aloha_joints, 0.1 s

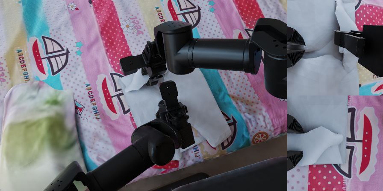R joints -66 -18 99 -63 -18 34 47, 489 -80 34, 0 17 -98, 100 5 0, 32. L joints -31 8 -81 -83 81 9 68, 373 -108 40, 55 -9 -83, -7 -100 7, 9. Camera 160 54 929, 29 -10 -95, -34 -94 0
[-0.543, 0.148, -1.412, -1.440, 1.415, 0.156, 1.194, 0.10, -1.147, -0.319, 1.730, -1.094, -0.322, 0.599, 0.817, 0.34]

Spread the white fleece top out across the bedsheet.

[-0.543, 0.148, -1.412, -1.440, 1.415, 0.156, 1.194, 0.00, -1.150, -0.326, 1.730, -1.109, -0.323, 0.607, 0.818, 0.34]
